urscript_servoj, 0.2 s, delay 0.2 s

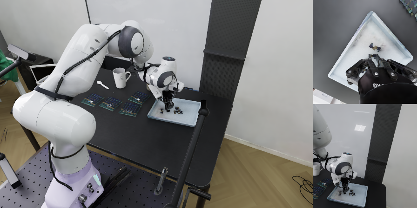R joints -3 55 -6 -95 11 149 30, 649 -109 19, 0 0 -100, 73 68 0, 23. Camera -285 -437 862, 71 31 -63, 39 -92 -1
servoj([-0.0568, 0.9551, -0.1090, -1.6534, 0.1917, 2.6015, 0.5298])
rq_move(187)

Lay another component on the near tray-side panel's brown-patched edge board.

servoj([0.0410, 0.8047, -0.1265, -1.8257, 0.2044, 2.6164, 0.7213])
rq_move(255)
